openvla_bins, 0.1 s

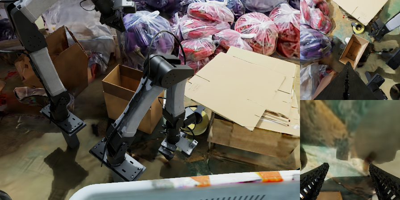R 107 230 1026, 8 72 69, -55 61 -57, 94. L -106 -269 853, 45 54 71, 2 79 -61, 0. Camera 929, 0 -70 -71

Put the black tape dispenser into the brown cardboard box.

134 117 125 131 138 113 255 128 128 128 128 128 128 0
